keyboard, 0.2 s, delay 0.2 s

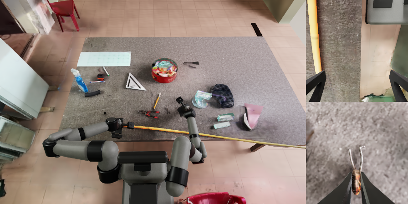R 224 1243 711, -33 82 47, 82 0 57, 12. L -222 1117 468, -1 100 -2, 2 -2 -100, 89. Camera 1256, 1 84 53, 100 -1 0

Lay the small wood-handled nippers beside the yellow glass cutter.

R> a1 r7 s1 x12
